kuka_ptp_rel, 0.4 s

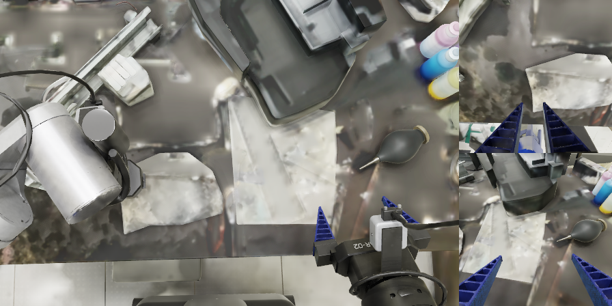R joints 47 -22 13 -142 -7 31 -87, 240 -229 115, 79 11 -60, 15 -99 1, 103. L joints -29 36 -35 -115 43 105 30, 272 156 70, 0 0 -100, 10 -99 0, 32. Camera 214 7 851, 15 -5 -99, -1 -100 5

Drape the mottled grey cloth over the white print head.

L: PTP_REL {A1 0.66, A2 2.61, A3 -7.55, A4 5.03, A5 -1.82, A6 -10.61, A7 -1.42}
L: GRIP(31.8)
